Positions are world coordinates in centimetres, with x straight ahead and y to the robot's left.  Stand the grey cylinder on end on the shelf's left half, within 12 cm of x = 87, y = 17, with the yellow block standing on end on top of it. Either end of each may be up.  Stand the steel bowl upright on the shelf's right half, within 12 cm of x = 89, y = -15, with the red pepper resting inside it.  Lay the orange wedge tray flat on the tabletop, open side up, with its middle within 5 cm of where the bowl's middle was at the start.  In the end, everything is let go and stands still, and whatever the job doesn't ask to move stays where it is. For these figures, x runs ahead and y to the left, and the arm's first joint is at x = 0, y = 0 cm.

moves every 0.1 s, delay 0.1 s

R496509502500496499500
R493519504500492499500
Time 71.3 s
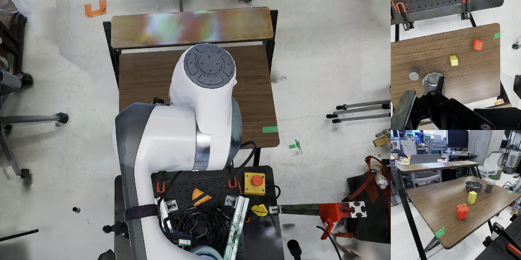C574 R493681308485598510402484507089e508619181

R488531508500487498500
R485539511501484497500
R484544513501482497500
R484545513501480497500
R484545513501480497500
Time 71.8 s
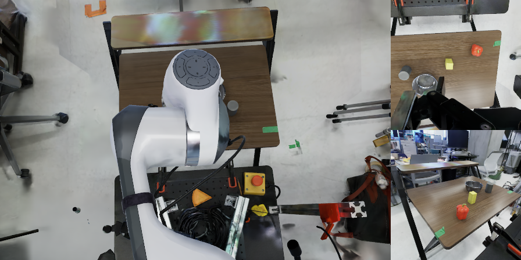C574 R488694310486599507401486491089e509618186

R485544513501480496500
R485544514501480496500
R485544514502480496500
R485544514502480496500
R486544514502479496500
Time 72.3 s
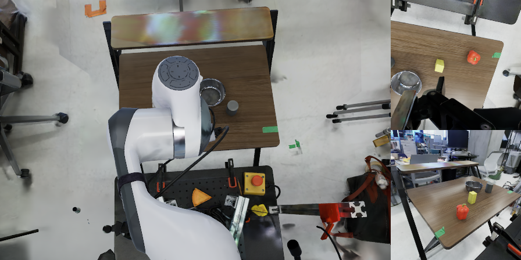C574 R481710314487599504406489468089e509615196

R486543514501479496500
R485543514501479496500
R485544515501480496500
R485544515502480496500
R485545515502480496500
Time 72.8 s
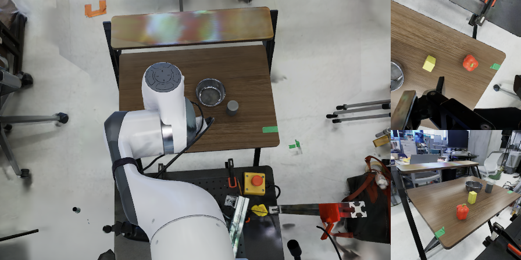C574 R476726317490600501415493447089e507614208

R485545515502479496500
R484544515501479497500
R484544515501479497500
R484544516501480497500
R483543518501480496500
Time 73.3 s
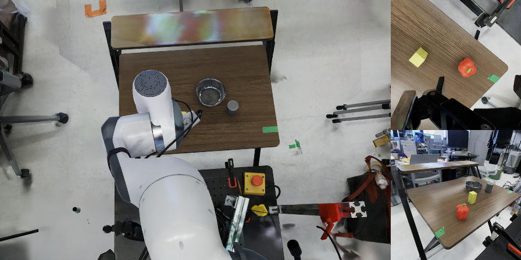C574 R470743320494600500430496429089e503615223

R482543520501480496500
R481543521501479497500
R481541521501480497500
R482536520501482498500
R485530518502485498500
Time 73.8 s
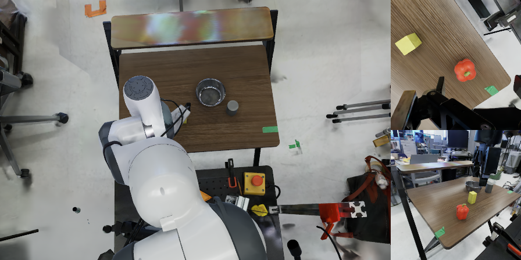C574 R464758324498600499447498415089e498619237

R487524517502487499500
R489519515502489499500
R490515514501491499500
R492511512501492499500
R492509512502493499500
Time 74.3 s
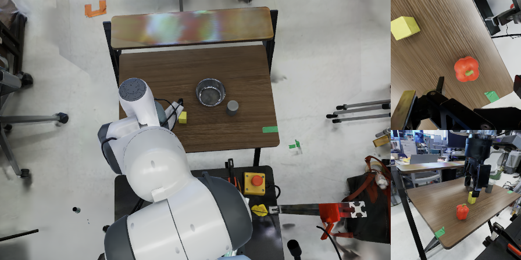C574 R461766326499600498457498410089e495623245

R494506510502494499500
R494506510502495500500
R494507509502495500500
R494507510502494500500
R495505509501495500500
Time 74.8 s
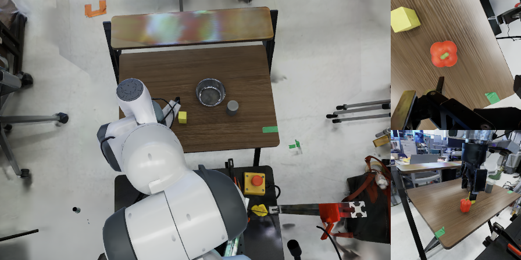C574 R459769327500600499460499408089e494624248

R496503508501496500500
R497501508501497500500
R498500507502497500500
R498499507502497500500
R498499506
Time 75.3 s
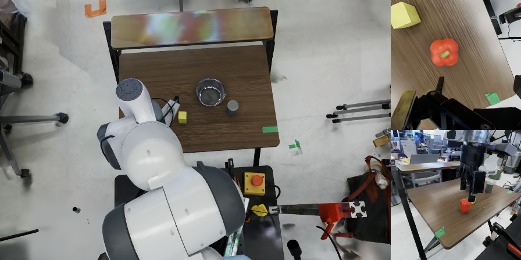C574 R459770328500600499462499407089e493625249

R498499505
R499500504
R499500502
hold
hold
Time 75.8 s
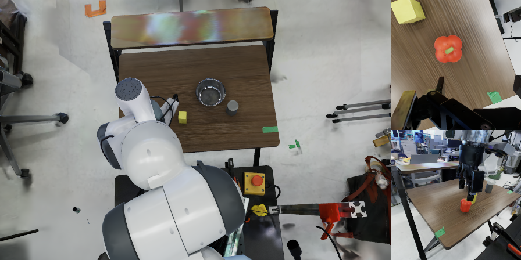C574 R458770329500600500464500407089e494625249

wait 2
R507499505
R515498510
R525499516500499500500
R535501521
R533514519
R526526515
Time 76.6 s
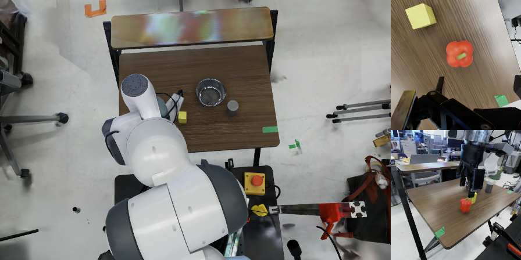C574 R465769334500600501465501406089e494627252

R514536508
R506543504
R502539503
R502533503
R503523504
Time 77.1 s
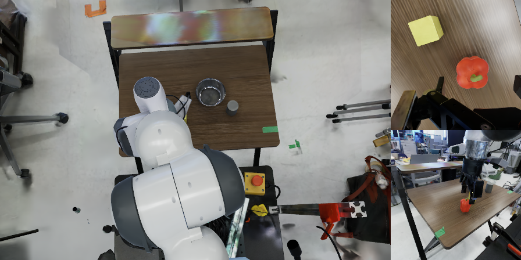C574 R468783335500600500465500406089e494632259

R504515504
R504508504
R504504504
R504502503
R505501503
